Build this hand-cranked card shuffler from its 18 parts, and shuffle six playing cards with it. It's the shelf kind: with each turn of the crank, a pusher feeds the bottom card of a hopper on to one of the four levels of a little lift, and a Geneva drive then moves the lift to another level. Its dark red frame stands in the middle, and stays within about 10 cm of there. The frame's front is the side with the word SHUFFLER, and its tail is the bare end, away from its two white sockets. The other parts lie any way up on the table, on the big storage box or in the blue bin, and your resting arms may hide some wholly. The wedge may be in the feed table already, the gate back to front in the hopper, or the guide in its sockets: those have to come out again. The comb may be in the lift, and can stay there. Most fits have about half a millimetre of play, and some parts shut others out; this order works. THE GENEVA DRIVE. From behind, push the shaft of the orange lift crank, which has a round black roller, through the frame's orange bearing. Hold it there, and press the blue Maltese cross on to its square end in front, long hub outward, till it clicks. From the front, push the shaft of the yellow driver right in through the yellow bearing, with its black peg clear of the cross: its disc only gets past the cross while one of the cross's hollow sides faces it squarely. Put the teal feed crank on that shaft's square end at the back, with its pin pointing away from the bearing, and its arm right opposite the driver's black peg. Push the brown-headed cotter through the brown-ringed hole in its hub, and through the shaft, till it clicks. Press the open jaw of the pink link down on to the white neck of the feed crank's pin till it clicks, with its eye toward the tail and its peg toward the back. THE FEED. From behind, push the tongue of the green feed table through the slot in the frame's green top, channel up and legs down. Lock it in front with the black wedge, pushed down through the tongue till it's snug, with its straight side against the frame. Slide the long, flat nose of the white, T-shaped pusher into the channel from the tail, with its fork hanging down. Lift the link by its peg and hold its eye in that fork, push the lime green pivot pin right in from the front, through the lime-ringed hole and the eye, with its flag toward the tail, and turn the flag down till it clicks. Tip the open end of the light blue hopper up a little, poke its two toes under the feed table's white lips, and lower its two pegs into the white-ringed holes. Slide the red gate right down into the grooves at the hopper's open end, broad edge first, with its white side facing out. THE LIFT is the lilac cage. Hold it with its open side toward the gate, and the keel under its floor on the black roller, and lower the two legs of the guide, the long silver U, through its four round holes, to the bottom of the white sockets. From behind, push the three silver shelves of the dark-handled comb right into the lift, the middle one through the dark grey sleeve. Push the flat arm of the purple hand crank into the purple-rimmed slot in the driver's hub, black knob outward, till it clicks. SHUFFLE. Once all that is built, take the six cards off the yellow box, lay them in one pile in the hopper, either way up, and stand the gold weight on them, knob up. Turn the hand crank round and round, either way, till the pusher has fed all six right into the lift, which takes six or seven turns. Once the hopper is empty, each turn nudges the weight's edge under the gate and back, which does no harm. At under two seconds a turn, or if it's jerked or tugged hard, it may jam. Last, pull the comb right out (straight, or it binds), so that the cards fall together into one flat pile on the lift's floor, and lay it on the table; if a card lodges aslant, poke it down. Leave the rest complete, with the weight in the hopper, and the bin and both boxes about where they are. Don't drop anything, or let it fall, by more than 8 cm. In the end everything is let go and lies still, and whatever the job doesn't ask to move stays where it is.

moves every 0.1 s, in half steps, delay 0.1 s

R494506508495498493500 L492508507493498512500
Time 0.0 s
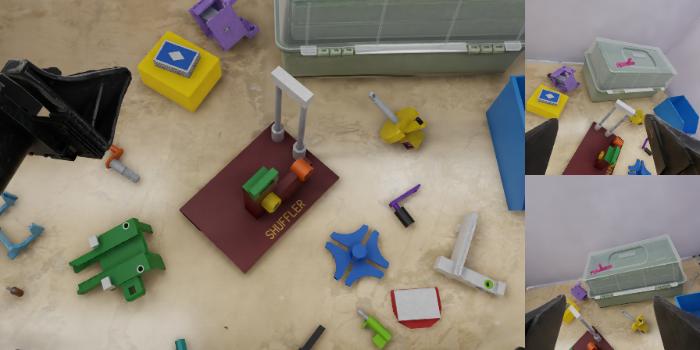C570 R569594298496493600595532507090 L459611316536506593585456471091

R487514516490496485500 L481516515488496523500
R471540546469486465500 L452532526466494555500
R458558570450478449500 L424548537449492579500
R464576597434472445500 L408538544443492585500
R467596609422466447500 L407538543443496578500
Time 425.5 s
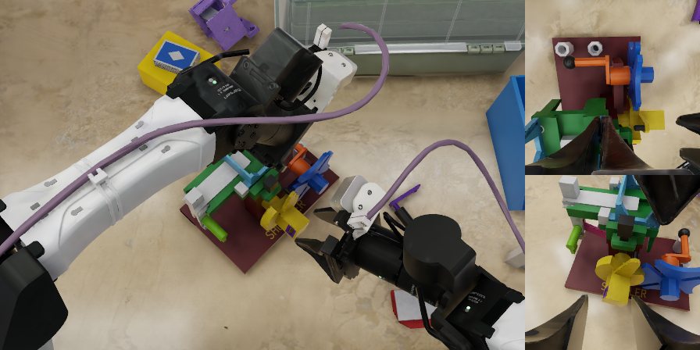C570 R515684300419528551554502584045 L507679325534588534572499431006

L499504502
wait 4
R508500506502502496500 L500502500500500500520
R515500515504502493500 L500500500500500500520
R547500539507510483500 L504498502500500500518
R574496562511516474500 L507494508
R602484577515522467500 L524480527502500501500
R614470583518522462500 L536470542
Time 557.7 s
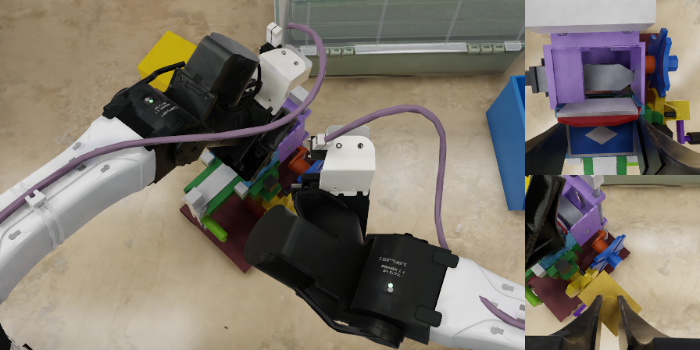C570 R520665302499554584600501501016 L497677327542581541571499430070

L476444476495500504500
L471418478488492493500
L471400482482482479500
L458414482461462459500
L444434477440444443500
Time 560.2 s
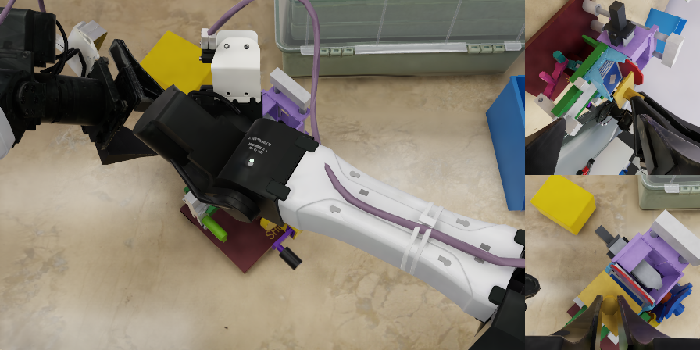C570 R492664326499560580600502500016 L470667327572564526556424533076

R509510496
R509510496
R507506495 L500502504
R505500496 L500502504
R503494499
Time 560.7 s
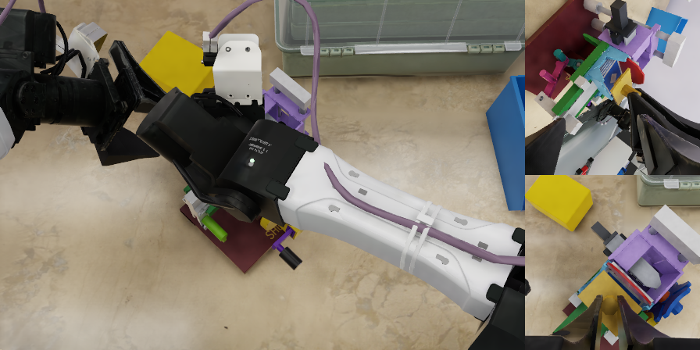C570 R493666326499562579600500501016 L470667327572564526556424533076

R503492499
R503492499
R503492499
R500492500
R500494500
hold
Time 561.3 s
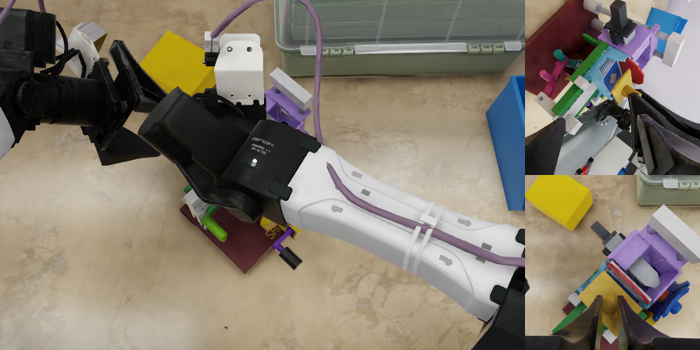C570 R494665326499562579600501501016 L470667327572564526556424533076

hold
hold
hold
hold
hold
hold
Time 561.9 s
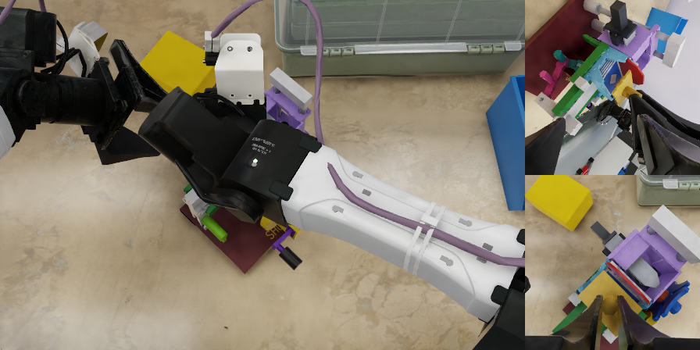C570 R494665326499562579600501501016 L470667327572564526556424533076

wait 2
R499502502
R501504503
R502506505
R503510506
R506512506
R505512503
R504512502
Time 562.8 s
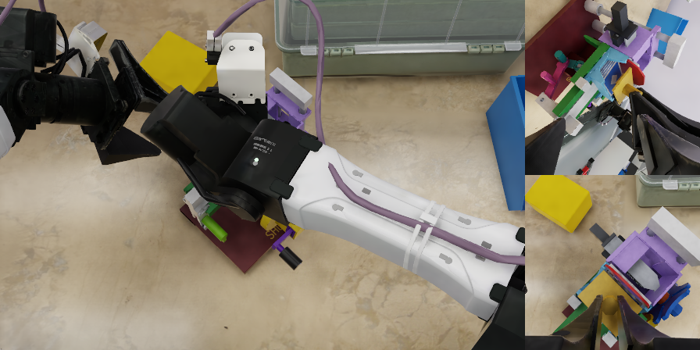C570 R494666326499561579600501500016 L470667327572565526556424533076

R502510501
R502508501
R502510501
R500510500
R500510500
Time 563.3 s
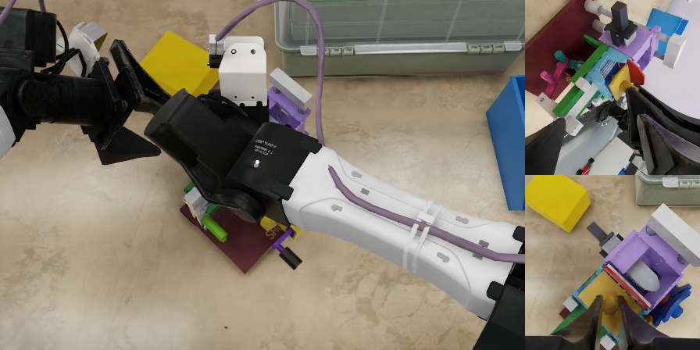C570 R495668327499561579600501500016 L470667327572565526556424533076

R500510500
R500510500
R501512498
R501510498
R501508498
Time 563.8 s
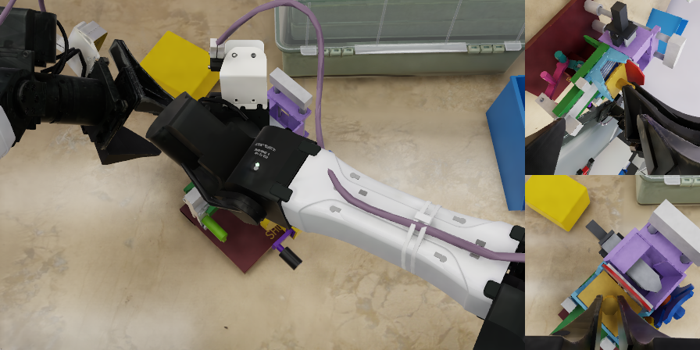C570 R495670327499561579600501500016 L470667327572565526556424533076

R500504500
hold
R501504498
R501504498
hold
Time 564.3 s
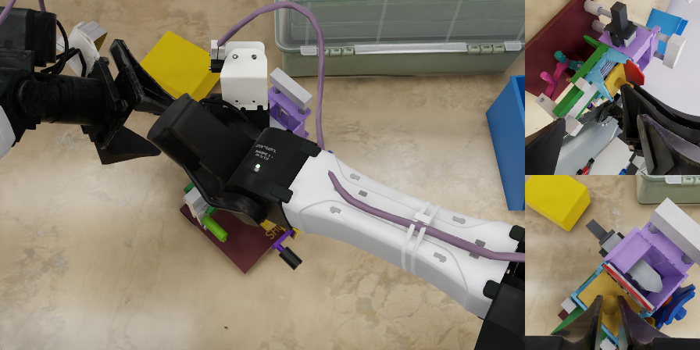C570 R495670327499561579600501500016 L470667327572565526556424533076

hold
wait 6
R500502500500498500514
R500500500500500500510
R500500500500500500509
R497496501
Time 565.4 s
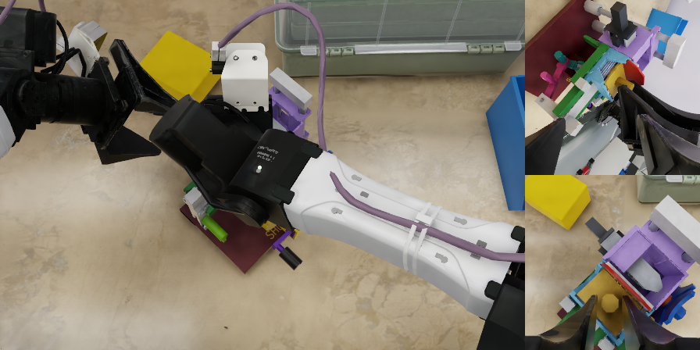C570 R495671327498562579600501501026 L470667327572565526556424533076

R499490493
R500484482
R499466468
R498452456
R501444426503490504500
R501438405505480507500
R520452382510460512500
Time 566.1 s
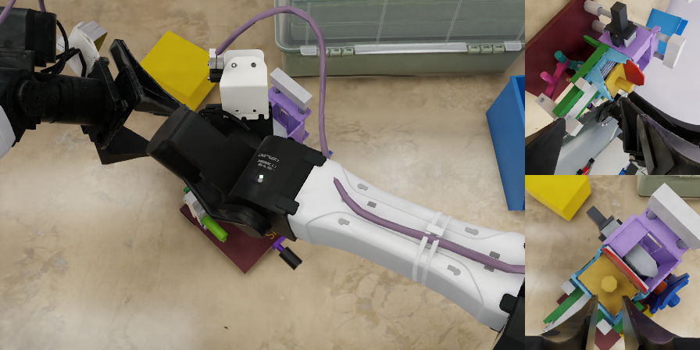C570 R495667320496563578600500505026 L470667327572565526556424533076

R532478368513442514500
R544524367516430513518
R538544378521426516518
R531568394523428517513
R527582408525430518500
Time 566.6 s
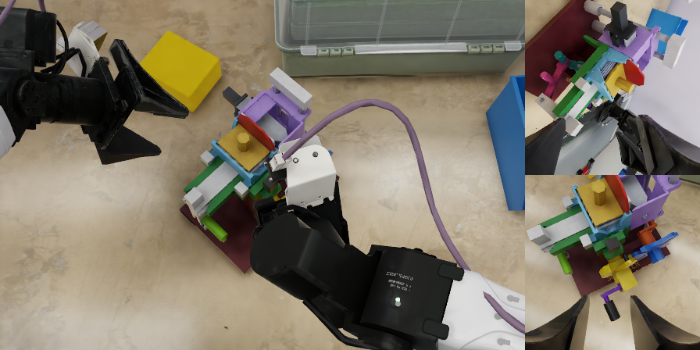C570 R510670295467557575592504538043 L470667327572565526556424533076

R512584434522442514500
R505582453521450511500
R483552482516466508500
R474532498510478507500
R468500505507486508500
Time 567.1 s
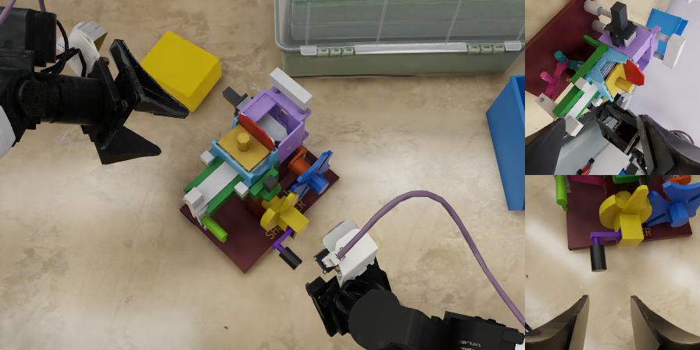C570 R519690284445551566577501563043 L470667327572565526556424533076

R470492505504492509500
R481498501503494504500
R487504500
R491508500
R491508500
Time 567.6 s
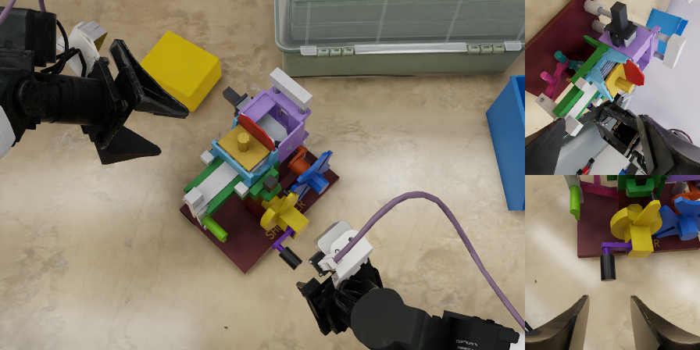C570 R516688284440546565575502567043 L470667327572565526556424533076

R494508499
R496504500
hold
hold
hold
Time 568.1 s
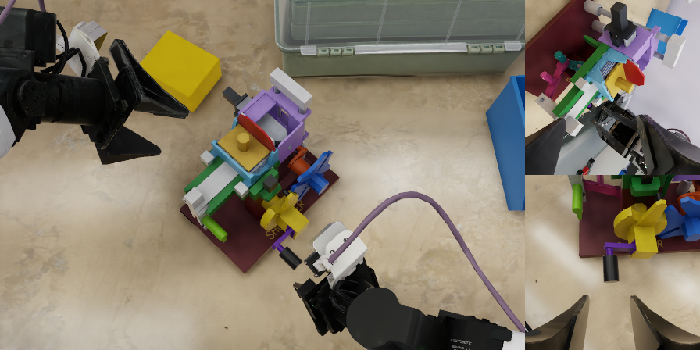C570 R515689284440547565574502567043 L470667327572565526556424533076

hold
hold
R493500505500498500500
R486500509501494503500
R479502518501492503500
R474500523503490504500
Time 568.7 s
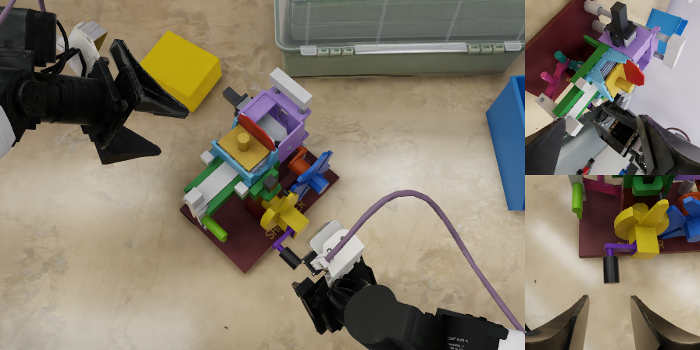C570 R515690285439547564573502568043 L470667327572565526556424533076

R472498523503490504500
R473492517503490506500
R474488515503492506500
R474486515503494506500
R477488517503496506500
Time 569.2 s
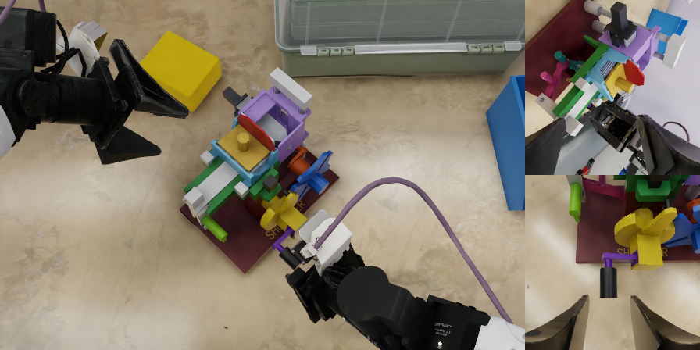C570 R512693289438549561571501571043 L470667327572565526556424533076

R477488517502498505500
R477482517503498506500
R478480516503500506500
R479474514505500507500
R480470512504500509500
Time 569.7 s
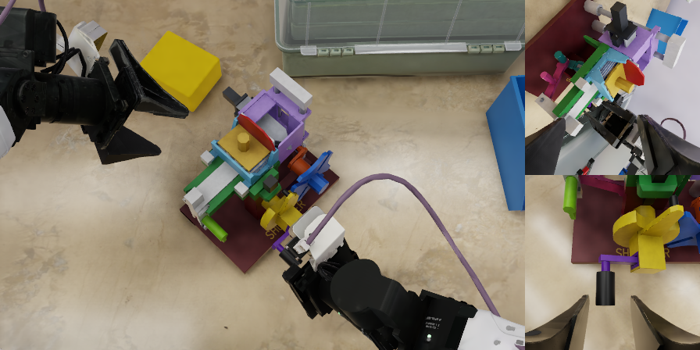C570 R512697290438550560570500571043 L470667327572565526556424533076

R480468512504500509500
R481470510504500509500
R481470510502500508500
R484472509502500508500
R487478507502500505500
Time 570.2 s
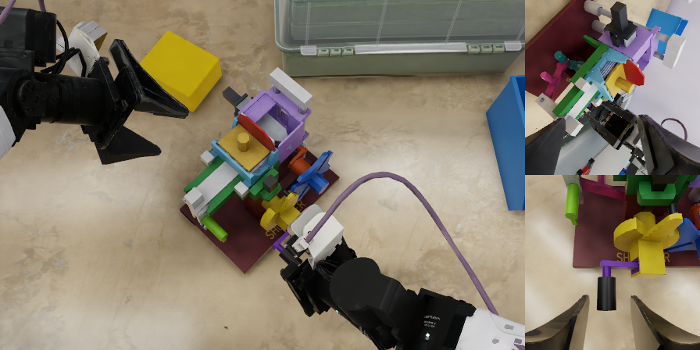C570 R510695291437548561570501571043 L470667327572565526556424533076

R495492502
hold
hold
hold
R501502498500500500460
R501502498500500500460
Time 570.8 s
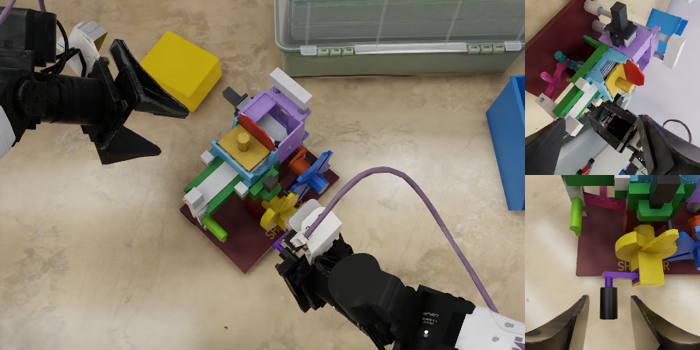C570 R509693292436547561570502571037 L470667327572565526556424533076

R501502498500500500470
R503502499500500500484
R502502501500500500484
R502502501500500500484
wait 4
R502496501
R503492504
R503486506
R505480507502502501490
R505476507
